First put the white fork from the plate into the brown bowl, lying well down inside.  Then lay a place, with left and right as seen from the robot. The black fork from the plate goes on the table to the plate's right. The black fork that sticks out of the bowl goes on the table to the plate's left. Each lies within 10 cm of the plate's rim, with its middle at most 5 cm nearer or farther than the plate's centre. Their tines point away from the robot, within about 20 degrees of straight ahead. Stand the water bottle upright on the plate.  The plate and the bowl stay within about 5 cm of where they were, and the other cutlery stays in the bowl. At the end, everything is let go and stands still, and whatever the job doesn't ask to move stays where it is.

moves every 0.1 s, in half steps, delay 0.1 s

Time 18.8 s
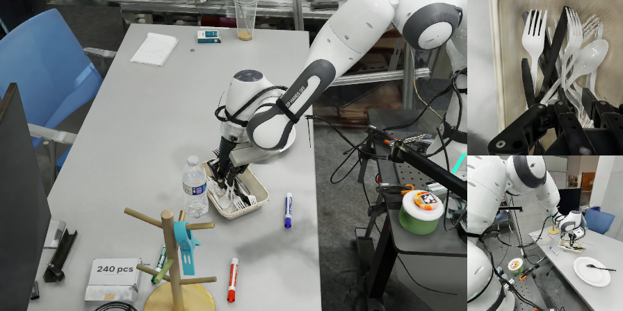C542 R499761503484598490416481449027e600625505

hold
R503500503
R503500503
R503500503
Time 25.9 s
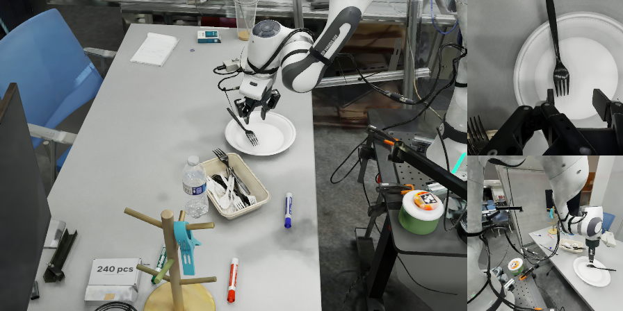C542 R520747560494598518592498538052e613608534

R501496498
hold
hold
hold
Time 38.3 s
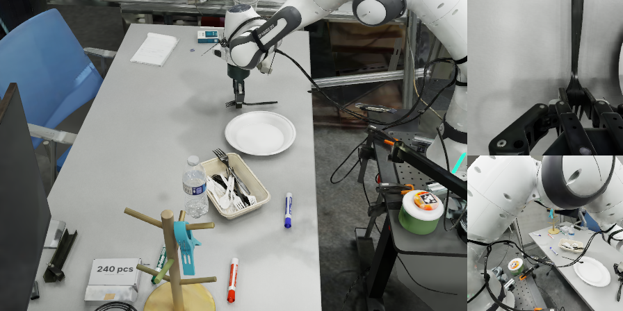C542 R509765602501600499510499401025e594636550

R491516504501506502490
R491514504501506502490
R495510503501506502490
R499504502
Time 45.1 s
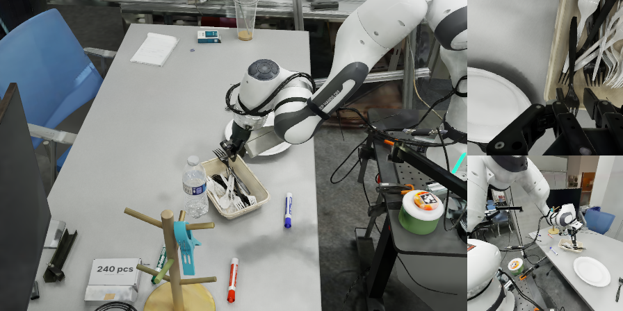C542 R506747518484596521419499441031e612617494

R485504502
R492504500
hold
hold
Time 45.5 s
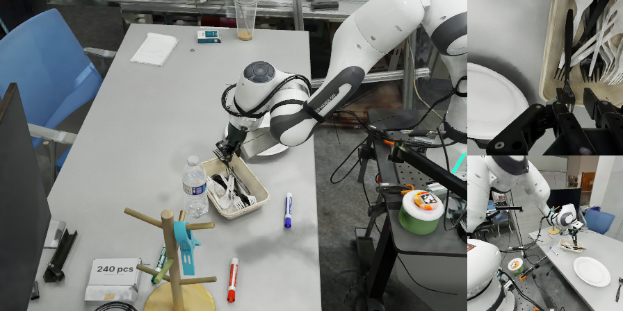C542 R504747518483596523420500440031e611619493

R502496499
R504496499
R504496499
R504498499
R505498497
R505498497
R505498497
R505498497
R505498497
R505498497
R505498497
R504498499
R504498499
hold
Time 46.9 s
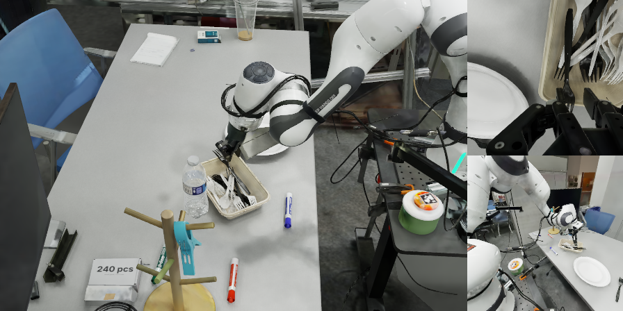C542 R504747519483596523420500441031e611619493

hold
hold
hold
hold
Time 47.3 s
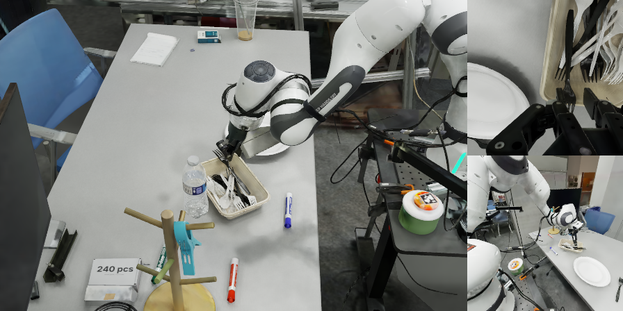C542 R504747518483596523420500441031e611618493

R492518500
R485534502
R481556507
R477576516
R469576520
R463572520
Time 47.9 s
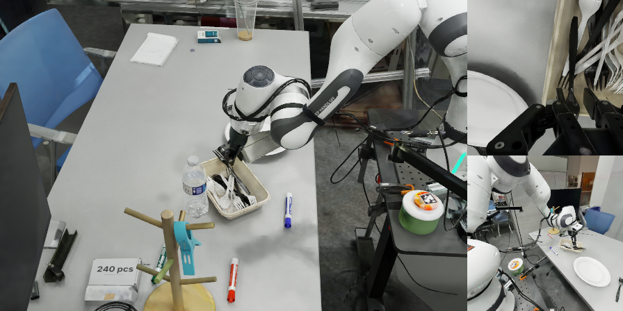C542 R506752518486596522419501441031e609620494

R461562518
R463554514
R468540510
R474530509
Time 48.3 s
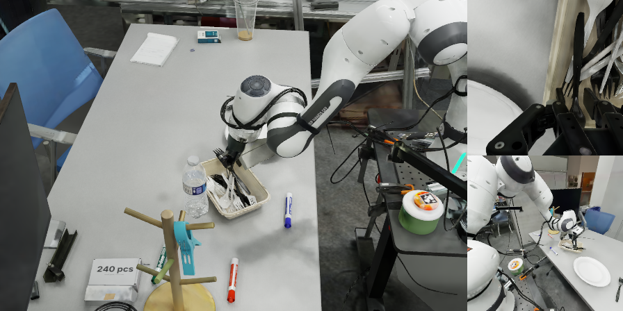C542 R504759520486596523419502442031e605625493

R477522508
R477518506
R477516506
R477516506
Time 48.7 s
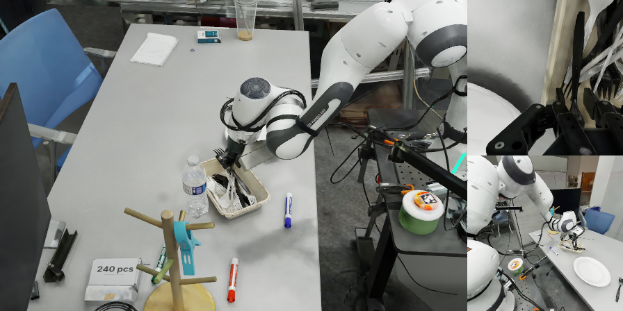C542 R504760520485596523419502442031e604626493

R479516507501498504470
R484514506501500502470
R491508504500500500473
R494502498500500500482
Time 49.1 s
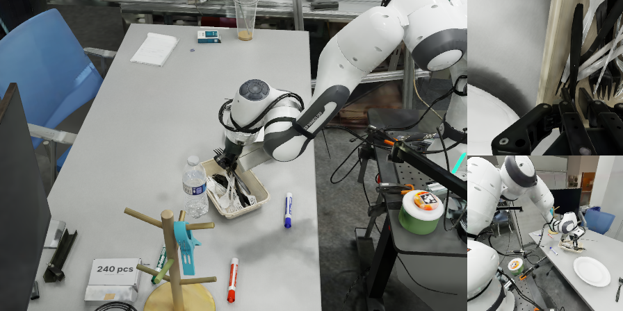C542 R502762521484596523419500441016e603628493

R499500498500500500487
R502500499500500500487
R505490497500500500487
R505482497
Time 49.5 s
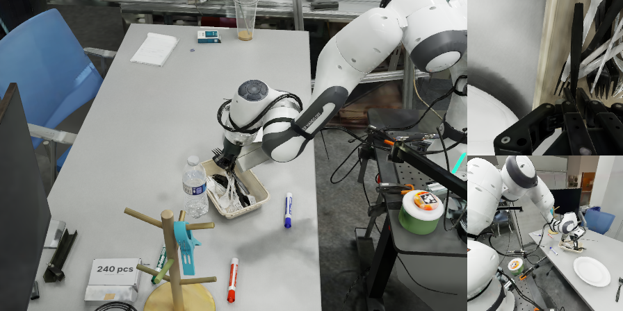C542 R501762521483596523419500441013e603628493

R505460497
R507440498
R509418498
R515402500
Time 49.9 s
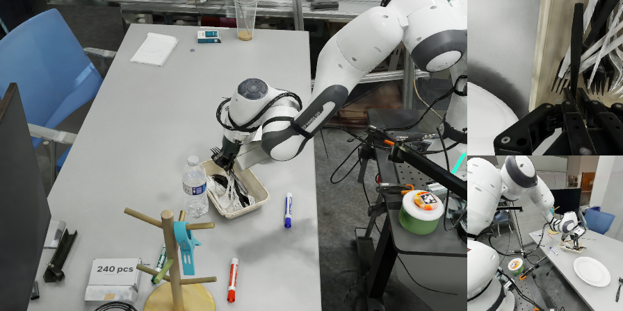C542 R499760521482596523419499441013e603628493

R523408500
R531420501500500494490
R534446504500500492490
R538466505502500492490
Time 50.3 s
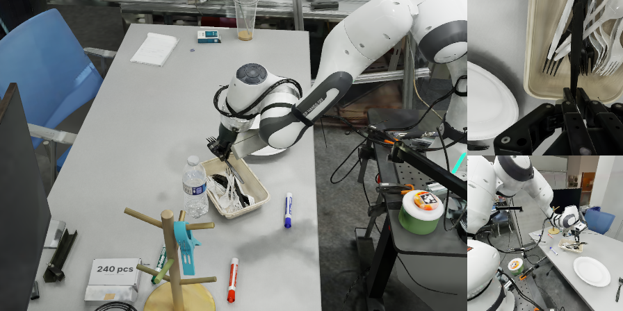C542 R497749520480596522419497441013e606623494

R536478506502500492490
R535484508504500493490
R533484508504500493490
R531482507504500493490
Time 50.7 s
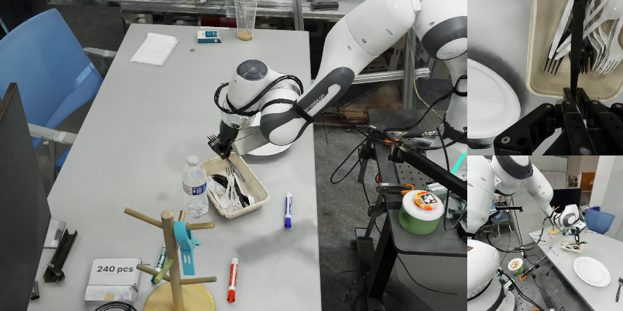C542 R498748521481596521419497441013e607621494

R526482503
R519484499
R513490499
R506496500
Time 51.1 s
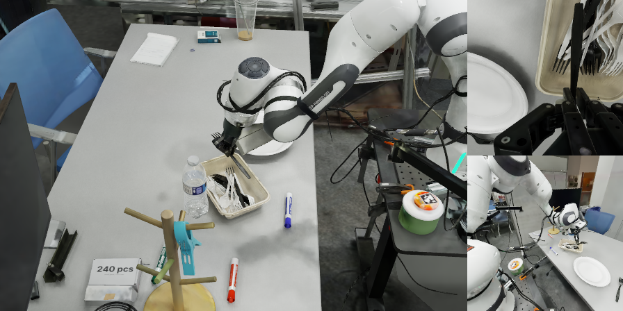C542 R501746521484596523420500440013e609619494

hold
R496504501
R494504500
R494504500
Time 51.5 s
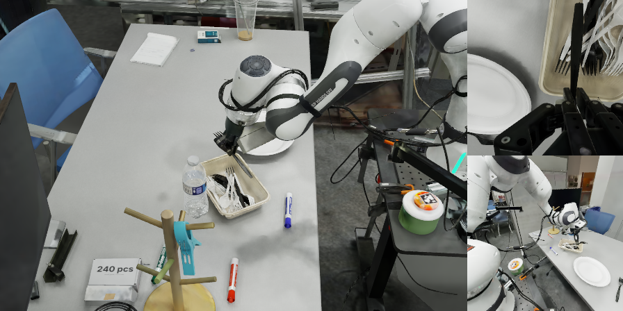C542 R502745521484596522419500441013e610618495

R494504500
R494504500
R494504500
R494504500
R494504500
R494504500
R494504500
R494502500
R494502500
R496500501
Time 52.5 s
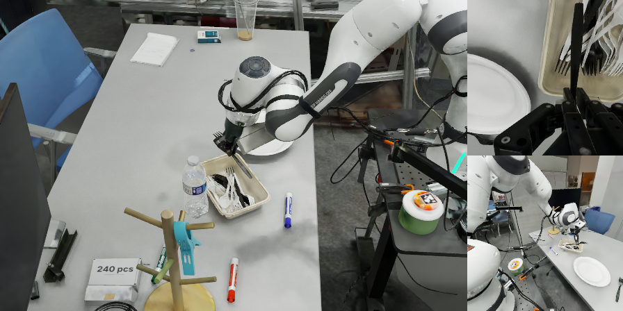C542 R502746521484596523419501441013e610619494

hold
hold
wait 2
R513502504496488499490
R526504505493474496490
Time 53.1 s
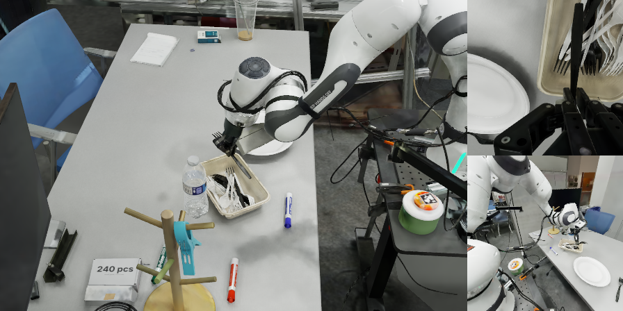C542 R502746521484596523419501441013e609619495

R541506508490460493490
R556504508486450492490
R567496505484446489490
R573490500484444489490
